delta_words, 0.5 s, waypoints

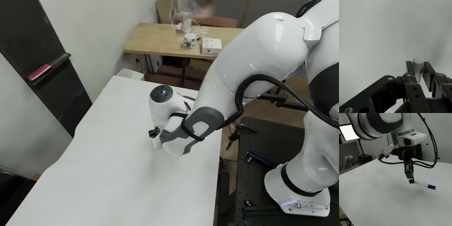R -21 708 416, 1 99 14, -97 4 -24, 15. Camera 830, 0 78 62, 100 0 0

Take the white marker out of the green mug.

R left 89 down 49 near 64 tipaway 14 cw 25 tipleft 2 close 15
